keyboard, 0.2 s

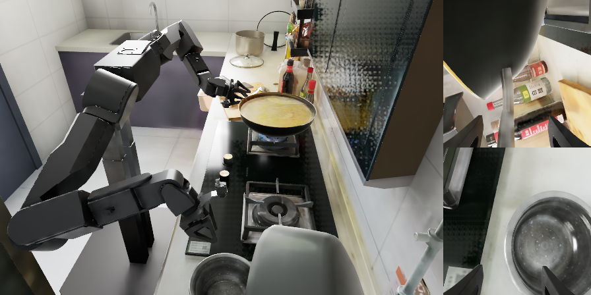R -22 615 514, 58 79 -18, 4 -25 -97, 49. L 114 592 1285, 97 25 -4, -24 93 27, 53. Camera 741, 0 56 83, 100 0 0

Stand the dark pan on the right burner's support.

L> w1
